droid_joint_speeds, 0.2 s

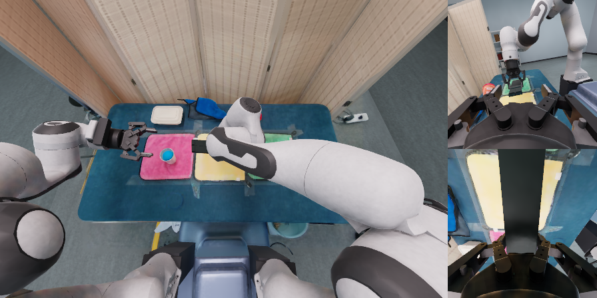R joints -31 20 55 -124 6 143 56, 524 29 183, -1 36 -93, -99 -10 -2, 59. L joints 11 12 21 -121 -64 73 104, 472 255 324, 0 -98 -18, -99 2 -13, 85. Camera 210 -29 875, 41 3 -91, 4 -100 -1

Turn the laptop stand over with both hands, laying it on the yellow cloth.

[0.59, 0.19, -0.52, 0.21, -0.60, -0.09, 0.51, 0.70, 0.02, 0.00, 0.01, 0.04, 0.06, -0.01, 0.01, 0.00]
